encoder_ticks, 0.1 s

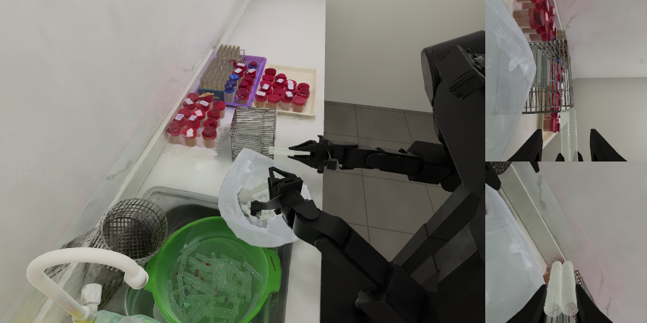R joints 27 4 4 -123 60 5 -4, 317 -159 160, 98 19 6, 4 -47 88, 21. L joints 0 -1 -25 115 85 27 -32, 362 -55 167, 57 -82 -10, 1 -11 99, 34. Camera 338 452 749, 14 -67 -73, -98 -20 0
2354,2089,2088,646,2728,2107,2003,21,2047,2032,1763,3353,3018,2356,1679,34

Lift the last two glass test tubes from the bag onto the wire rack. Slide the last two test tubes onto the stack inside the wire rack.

2393,2106,2004,674,2495,2104,1941,14,2032,2027,1774,3377,3029,2363,1676,35
